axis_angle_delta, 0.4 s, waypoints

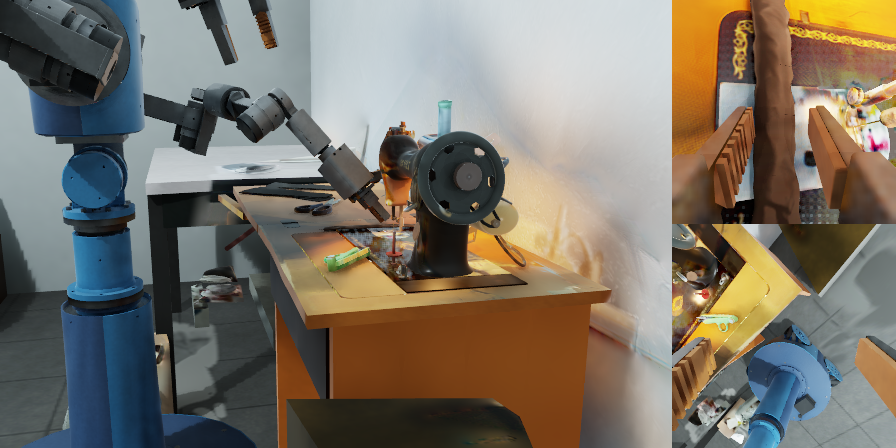R 229 -493 318, 31 6 -95, -67 -69 -26, 68. L 523 -56 30, 62 -26 -74, -6 -96 29, 26. Camera 149 -1224 269, 23 95 -21, 97 -24 0

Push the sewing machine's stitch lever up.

right position: 1.2 1.0 -0.9; gripper: 5.6
left position: -0.6 0.4 1.7; rotation: 0.32 -0.32 -0.89 0.3; gripper: 3.1
